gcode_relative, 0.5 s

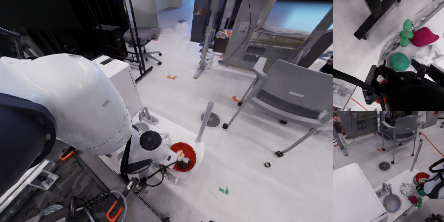R 514 -71 37, 9 3 -100, 60 80 8, 87. Camera 393 -235 719, 48 41 -77, 61 -79 -5

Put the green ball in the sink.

G91 G1 X0.2 Y0.1 Z0.5 A0.0 B0.0 C0.0 S87.4
